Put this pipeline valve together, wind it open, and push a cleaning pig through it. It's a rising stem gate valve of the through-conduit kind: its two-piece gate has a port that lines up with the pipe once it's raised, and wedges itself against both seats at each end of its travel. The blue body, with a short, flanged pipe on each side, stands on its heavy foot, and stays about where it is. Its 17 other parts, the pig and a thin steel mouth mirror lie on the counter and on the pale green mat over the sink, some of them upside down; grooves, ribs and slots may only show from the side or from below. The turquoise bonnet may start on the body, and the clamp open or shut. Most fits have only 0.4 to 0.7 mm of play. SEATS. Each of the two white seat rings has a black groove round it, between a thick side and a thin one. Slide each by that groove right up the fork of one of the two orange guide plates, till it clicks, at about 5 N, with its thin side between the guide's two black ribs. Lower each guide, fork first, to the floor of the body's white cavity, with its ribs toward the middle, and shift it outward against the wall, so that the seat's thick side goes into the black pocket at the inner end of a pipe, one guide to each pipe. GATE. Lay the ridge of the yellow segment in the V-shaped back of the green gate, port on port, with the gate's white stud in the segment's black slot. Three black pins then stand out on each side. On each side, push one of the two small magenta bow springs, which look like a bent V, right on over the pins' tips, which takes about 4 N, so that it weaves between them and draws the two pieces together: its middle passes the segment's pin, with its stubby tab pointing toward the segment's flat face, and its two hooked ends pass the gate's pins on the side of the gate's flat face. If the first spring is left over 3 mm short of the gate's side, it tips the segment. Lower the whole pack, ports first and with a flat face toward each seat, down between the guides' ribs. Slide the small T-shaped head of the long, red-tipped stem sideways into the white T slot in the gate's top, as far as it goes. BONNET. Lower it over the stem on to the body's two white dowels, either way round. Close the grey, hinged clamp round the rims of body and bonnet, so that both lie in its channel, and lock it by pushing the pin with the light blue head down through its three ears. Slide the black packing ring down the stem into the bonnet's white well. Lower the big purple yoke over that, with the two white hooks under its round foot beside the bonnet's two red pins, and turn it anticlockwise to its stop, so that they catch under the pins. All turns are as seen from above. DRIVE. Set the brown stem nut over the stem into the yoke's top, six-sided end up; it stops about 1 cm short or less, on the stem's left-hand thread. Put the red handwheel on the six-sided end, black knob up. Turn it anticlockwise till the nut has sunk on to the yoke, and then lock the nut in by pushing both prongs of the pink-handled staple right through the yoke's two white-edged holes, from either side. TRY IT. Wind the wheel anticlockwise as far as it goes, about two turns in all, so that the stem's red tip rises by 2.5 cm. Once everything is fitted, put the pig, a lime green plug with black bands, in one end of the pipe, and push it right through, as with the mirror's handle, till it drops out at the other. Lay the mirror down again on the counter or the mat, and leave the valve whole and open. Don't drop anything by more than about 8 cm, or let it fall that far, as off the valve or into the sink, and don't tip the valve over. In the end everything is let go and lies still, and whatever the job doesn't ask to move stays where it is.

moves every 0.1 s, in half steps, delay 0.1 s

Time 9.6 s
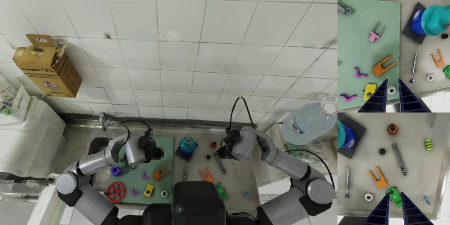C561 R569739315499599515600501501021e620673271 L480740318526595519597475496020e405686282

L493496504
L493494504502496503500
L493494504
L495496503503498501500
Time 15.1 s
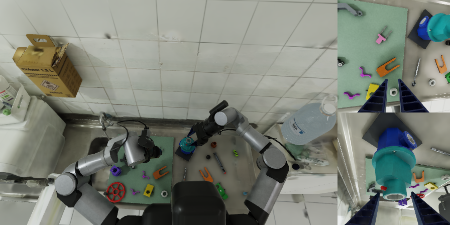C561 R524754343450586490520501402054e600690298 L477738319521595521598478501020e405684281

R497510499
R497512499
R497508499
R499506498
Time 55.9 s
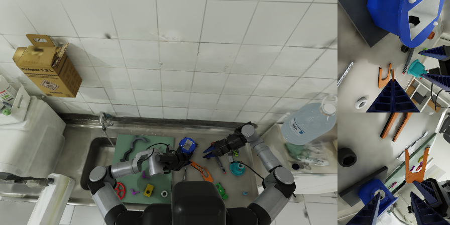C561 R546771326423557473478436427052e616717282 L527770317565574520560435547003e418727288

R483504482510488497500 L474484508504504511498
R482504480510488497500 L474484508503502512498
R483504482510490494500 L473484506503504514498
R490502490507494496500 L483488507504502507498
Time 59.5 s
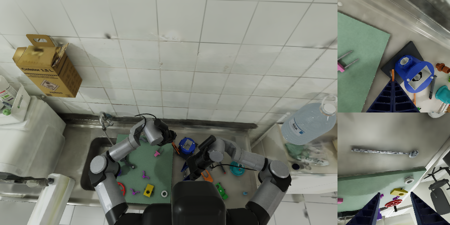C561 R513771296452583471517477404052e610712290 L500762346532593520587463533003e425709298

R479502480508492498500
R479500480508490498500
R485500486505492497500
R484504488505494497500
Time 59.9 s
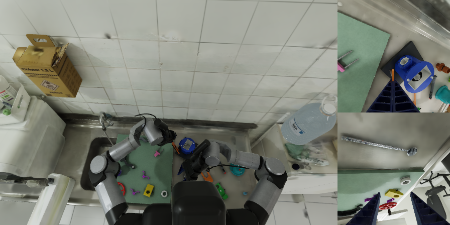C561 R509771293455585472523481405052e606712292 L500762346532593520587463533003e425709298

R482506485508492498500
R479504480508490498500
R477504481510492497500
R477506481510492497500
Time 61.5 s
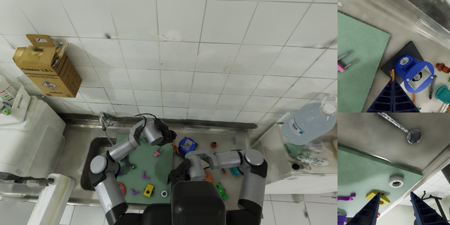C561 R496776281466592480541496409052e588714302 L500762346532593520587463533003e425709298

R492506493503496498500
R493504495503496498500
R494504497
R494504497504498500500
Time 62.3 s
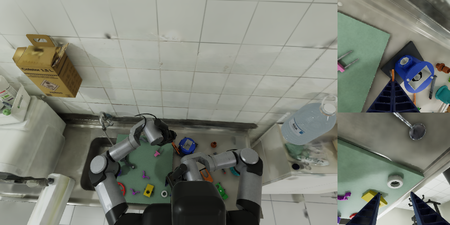C561 R493778279468593482545498411052e584714303 L500762346532593520587463533003e425709298

R495502499503498498500
R495504499
R495504499503498501500
R495504499503498501500
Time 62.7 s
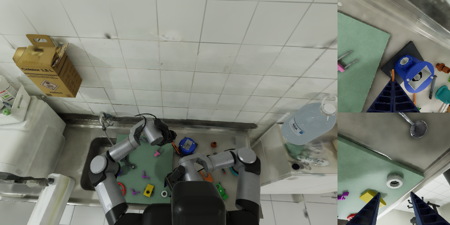C561 R492779278470594483546499411052e582714304 L500762346532593520587463533003e425709298

R494502497503496501500
R494502494
hold
hold
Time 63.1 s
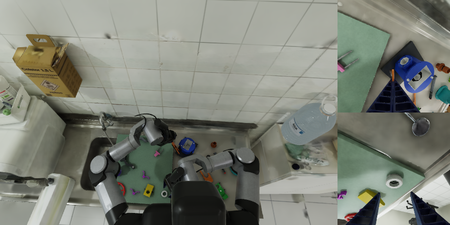C561 R491779278470594484548500412052e580715304 L500762346532593520587463533003e425709298

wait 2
R495512499
R491522496
R490524494
R493520495
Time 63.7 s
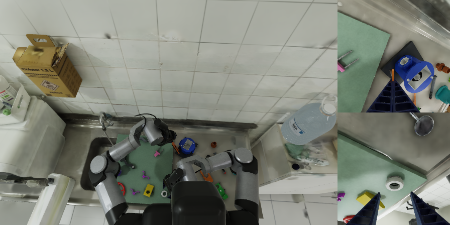C561 R490783277470594484548501412052e579716304 L500762346532593520587463533003e425709298

R494516497
R496514498
R496512498
R497508499
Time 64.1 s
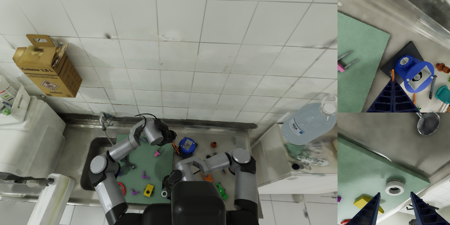C561 R489785276470594484548501412052e578718304 L500762346532593520587463533003e425709298

R497506499
R496508500
R496510498
R497508499
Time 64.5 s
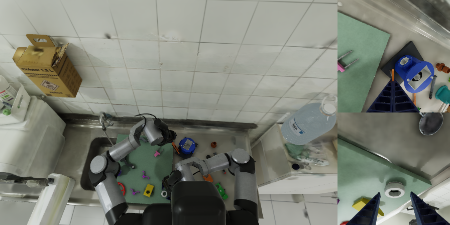C561 R488787276470594484548501412052e577719303 L500762346532593520587463533003e425709298

hold
R498500501500502500460
R500500500500502500460
R500500500500500500462
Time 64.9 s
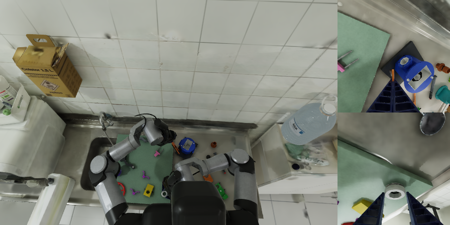C561 R488787276470594484548501412035e577719303 L500762346532593520587463533003e425709298

R500500500500500500466
R500500500500500500466
R500500500500500500466
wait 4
R500496500 L499506491499498494498
R500490500 L500510479495498487498
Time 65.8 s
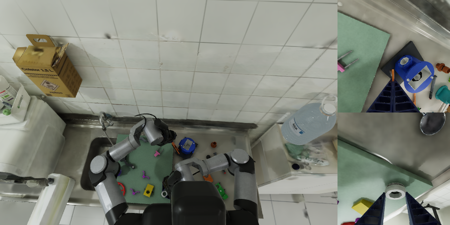C561 R488787276470594484548501412035e577719303 L501762346534592520586461533003e424710297

R500486500 L497516474494496485498
R499484503 L499514475496496484498
R500486504 L498512476497498486498
R502486503 L496512477496498489498
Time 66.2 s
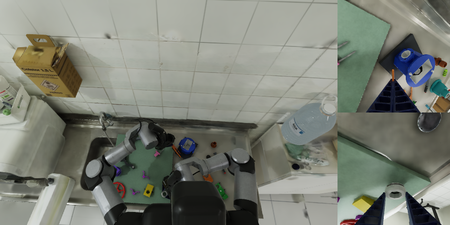C561 R488785276470594484548500412035e577718304 L501765340543589517581454536003e418714293

R504486502500502500490 L498512476496498489498
R504484500 L499514475495498487498
R505482501 L498514473495498487498
R505482501498500501490 L498514473496496489498
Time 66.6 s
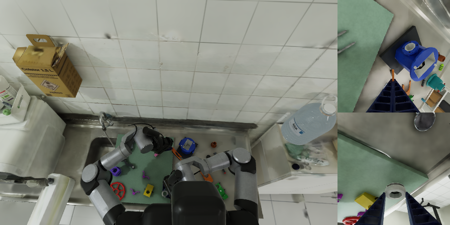C561 R489782276470594484547500412035e578717304 L501767335551585514576448539003e413717289

R504484502 L498512476498498489498
R513486502498504501490 L498512476497498488498
R522486501496506500490 L497514474496498489498
R527486498493506500490 L498516473496498489498
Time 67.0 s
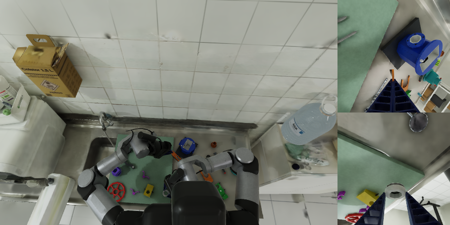C561 R492779276469593482545498411035e581715304 L501770330557581513571443541003e409721283

R525484499493504500490 L498514473496498489498
R525484499493504500490 L497514474496498489498
R525486499494506501490e532506488 L497512474496498489498
R518490499e525508491 L498510480496498493498
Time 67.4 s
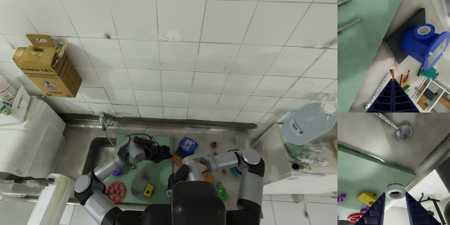C561 R497776276468593479541493409035e588714302 L501772325564576512565438544003e405724278

R518490499494504501490 L499510482499498494498
R523488500493504500490 L499508482499498491498
R527488503493506500490 L497512479497498490498
R526488501494506501490 L497512479496498489498
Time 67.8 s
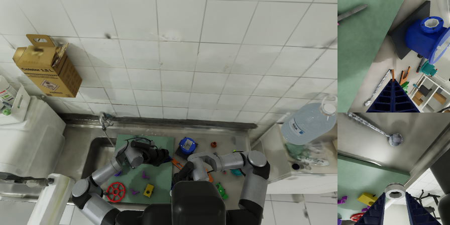C561 R502774276468591475538489408035e593714300 L501774321568572511561435546003e403727273

R526488501494506501490 L497512479497498490498
R525488499491506501490 L497512479495496491498
R525488499491508501490 L499510478497498490498
R514492501496506500490 L497508486497498495498
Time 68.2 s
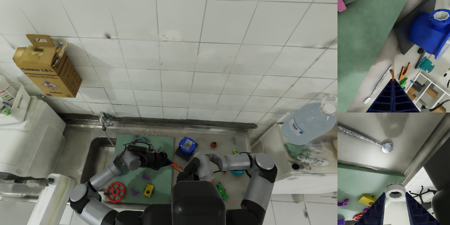C561 R507772276466590472534484407035e600713297 L501777317573567510556432548003e401729268

R516492500497504502490 L497506488497498495498
R523492500494506501490 L499506487497498490498
R527492503491508501490 L498512480496498489498
R526490501491508501490 L497512483496496489498
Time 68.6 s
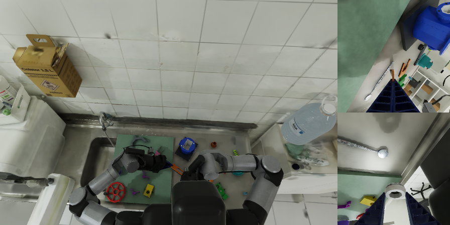C561 R512771276465588469530479407035e606712293 L501778314577563509551430550003e399731263

R525490504492508502490 L499510482496496489498
R527492503492508502490 L499510482496498489498
R519494501496506500490 L500506488498498492498
R518494503494508501490 L499504498
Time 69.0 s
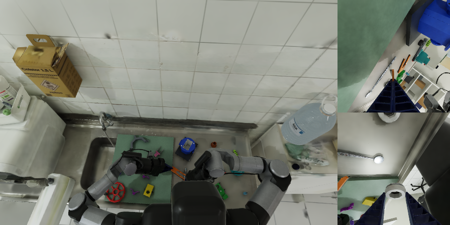C561 R517769277463587467525475407035e612711288 L501780310581557509545428553003e399734259

R523494503489510502490
R527496507491512501490e528504472
R526496506491510501490
R527496503489510502490
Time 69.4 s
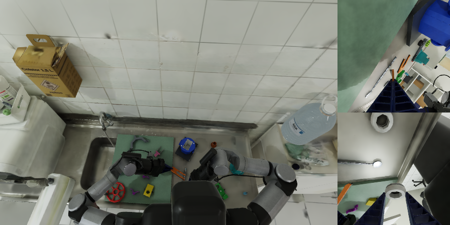C561 R522768277460584463519468407035e617711284 L501780310581557509545428553003e399734258

R529498506489512502490
R528500509488514503490
R527502510488516503490
R524502509489516502490
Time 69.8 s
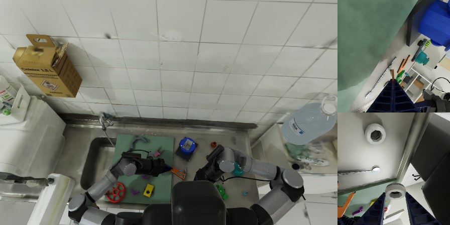C561 R528768278455580460511460409035e622710278 L501780310581557509545428553003e399734258

R521504513487516501490
R521508516485520502490
R522510518486520503490
R515514519486520503490
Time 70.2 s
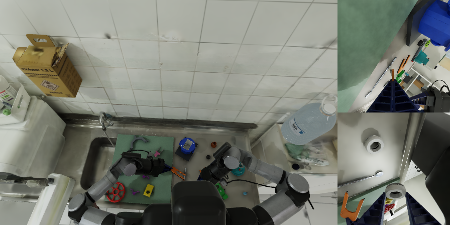C561 R532770280449575458501452413035e625709273 L501780310582557509545428553003e399734258

R508518523485522502490
R505516518487520501490
R498516517488518503490
R493516520488518503490
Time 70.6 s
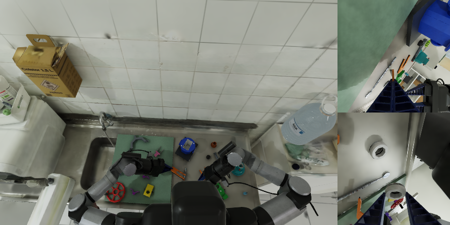C561 R533773284442570459490443418035e626711270 L501780310582557509545428553003e399734258

R489518520489520502490
R491514517492516502490
R489512513492512502490
R484512516494510501490
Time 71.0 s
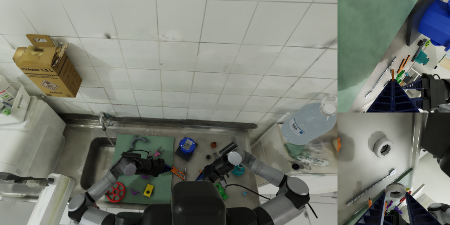C561 R531776288436567462481438424035e626714270 L501780310582557509545428553003e399734258

R484512516494510501490
R486510515496510500490
R487510514496510500490
R488510511497508499490
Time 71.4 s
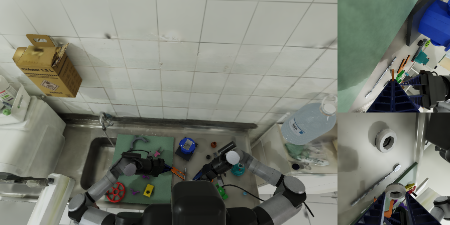C561 R528778291433565464476435428035e624716271 L501780310582557509545428553003e399734258

R490508510497508499490
R494504506
R494504506498502501490
R492506507498504501490
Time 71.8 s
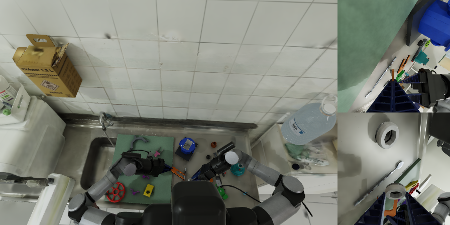C561 R526779292432564465474434430035e624718271 L501780310582557509545428553003e399734258

R492504507
R492504507498504501490
R492504507
R494504506500504500490
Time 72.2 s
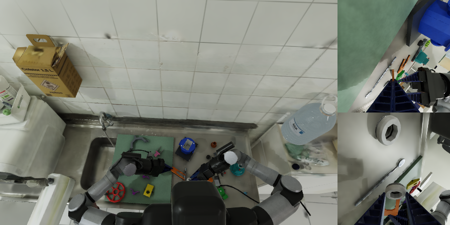C561 R525780293430563466473433431035e623719272 L501780310582557509545428553003e399734258

R494504506
R493502504499502498490
R493502504497502499490
R494502506
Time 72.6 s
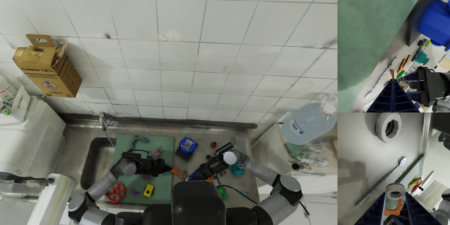C561 R523781294430563467471432432035e623719272 L501780310582557509545428553003e399734258

R494502506500504500490
R494502506
R495502503498502501490
R496504505
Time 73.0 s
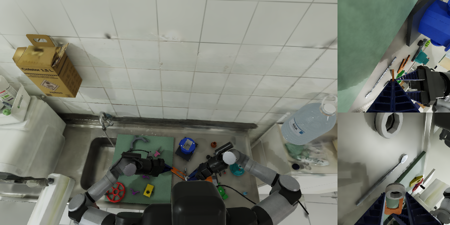C561 R522781295429563468470432433035e622720273 L501780310582557509545428553003e399734258

R496502505498502501490
R495502503
R497500502
hold
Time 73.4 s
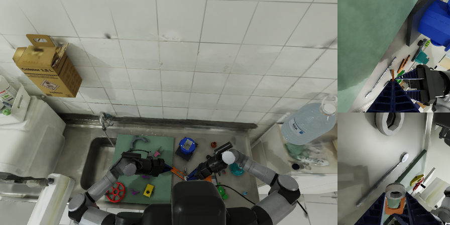C561 R521782296429562468470431434035e621721273 L501780310582557509545428553003e399734258

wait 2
R496500509
R492500514501500497490
R488498511
R487498510
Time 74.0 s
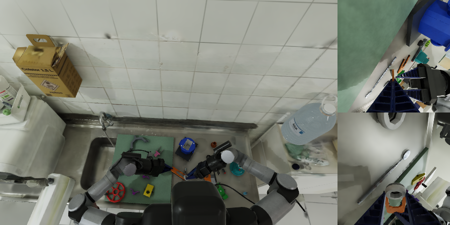C561 R520781298429563468469432434035e620721275 L501780310582557509545428553003e399734258

R491498505
R488496507
R486496508
R484494509 L502498496
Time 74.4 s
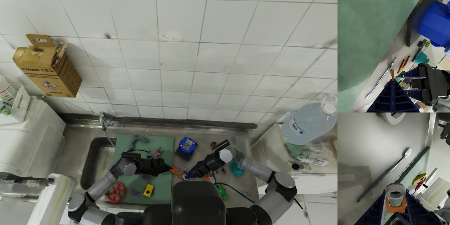C561 R519782298430564467468432434035e619722276 L500780311581558510545428552003e399734258

R486492508 L504498495
R483492510 L503498494
R481490511 L505498493
R482490513 L507496492
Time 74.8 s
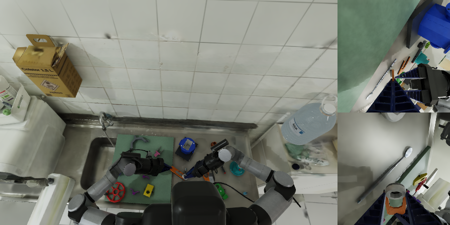C561 R518782299431564467468432434035e618722277 L500780312581558511545428552003e398734258

R484488512 L508496491
R485488511 L508496491
R485488511503502505490 L508496491
R485488511503502505490 L510496490
R485488511 L510496490
R485488511 L509496488
R485488511 L509496488
R485488511 L510496490
R485488511 L510496490
R487488510 L509496488
R487488510 L509496488
R487488510 L509496488
R485488511 L509496488
R491488508 L509496488
R496490505 L509496488
R498490504 L509496488
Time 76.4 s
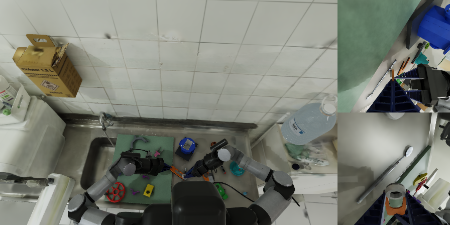C561 R518782299431564467468432434035e618722277 L500780312581558511545427552003e398734258

R499492503 L508498491
R503494501 L507500492
R504494500 L505500493
R502496503 L503500494
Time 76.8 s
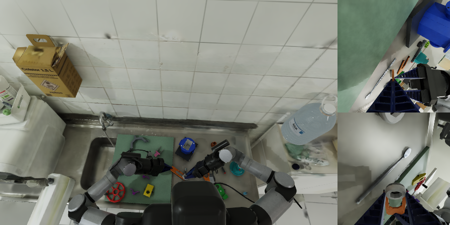C561 R519782298430563467469431434035e619722276 L501780311581557510544427553003e399734258

R499496505
R497496506
R497496506
R499496505
R499496505
R497496506
R497498506
R497498506
R497498506
R499498505
R499498505
R498496504
R495496507
R493496511504502502490
R489496513
R486494515
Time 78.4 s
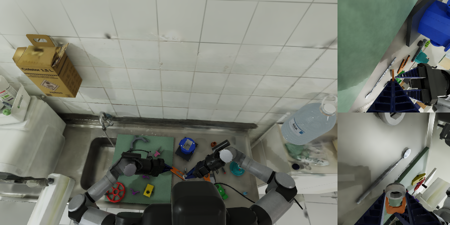C561 R519782298430564467469432434035e619722276 L501780311581557510545427552003e399734258

R484492516
R483492514 L502498496
R481490515 L504498495
R485490513 L506498494
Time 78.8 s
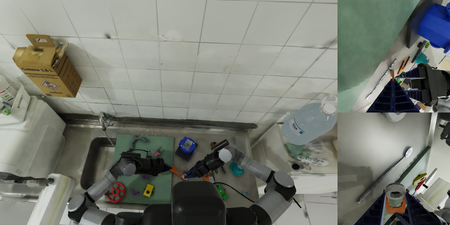C561 R519782299431564467469432434035e618722277 L500780312581558511545428552003e399734258

R486490512 L507496492
R485490511 L507496492
R485490511 L507496492
R486490512 L507496492
R486488512 L507496492
R485488511 L507496492
R485490511 L507496492
R488490511 L507496492
R488490511 L507496492
R485488511 L507496492
R485488511 L507496492
R488490511 L507496492
R492490509 L507496492
R496490505 L507496492
R498490504 L507496492
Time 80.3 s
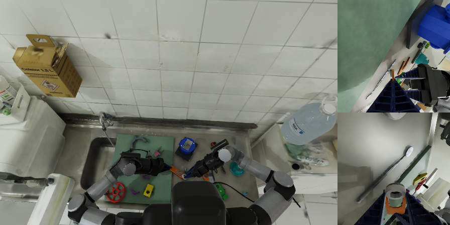C561 R519782299430564468469432434035e619722277 L500780312581558511545428552003e399734258

R501492502 L507498492
R503494501 L506498494
R504496500 L504500495
R501496502
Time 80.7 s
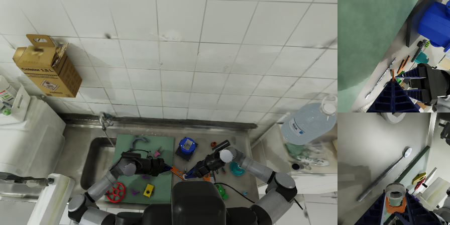C561 R520782298429563468469432433035e619722276 L501780311581557510545427552003e399734258

R499498503
R498498504
R498498504
R498498504
R498498504
R498498504
R498498504
R498498504
R498498504
R498498504
R498498504
R498498504
R492498507
R489498509
R489498509
R487494510
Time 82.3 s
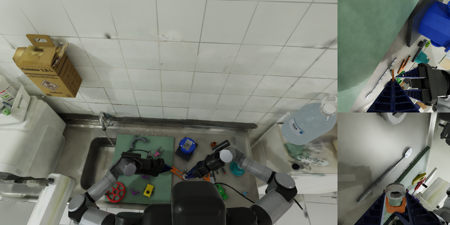C561 R519782298430564468469432433035e619722276 L500780311581558510545428552003e399734258

R484492512 L502498499
R484492512 L503496498
R482490513 L504496495
R480490514 L506496494
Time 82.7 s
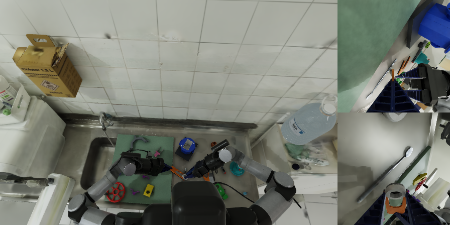C561 R519782299430564468469432434035e619722277 L500781311581558510545428552003e399734258

R482490513 L506496494
R484488512 L508496493
R484488512 L508496493
R484488512 L508496493
R484488512 L508496493
R485488511 L508494493
R485488511 L509494492
R485488511 L509494492
R485488511 L509496492
R485488511 L509496492
R485488511 L509494492
R485488511 L509494492
R485488511 L509496492
R491488508 L509496492
R494488506 L509494492
R498488504 L508494493
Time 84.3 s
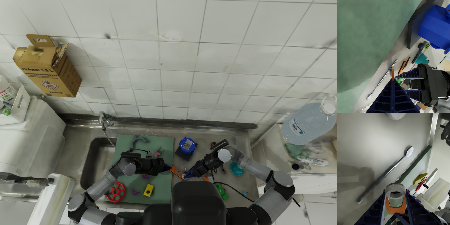C561 R518783299430564468468432434035e618722277 L500780311581558511545428552003e399734258

R499490503 L508496493
R501494502 L506498494
R503496501 L504498495
R501496502 L502498496
